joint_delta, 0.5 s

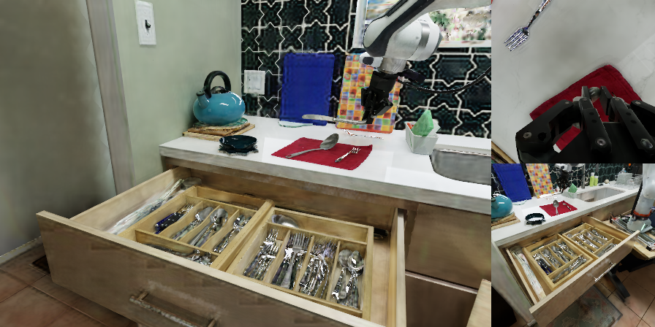R joints -49 20 8 -99 5 135 -107, 551 -463 103, 26 -12 -96, -84 46 -29, 21. Camera 140 527 298, 66 -67 -34, -71 -71 0

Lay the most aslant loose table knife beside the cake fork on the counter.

R475597478647488445473479
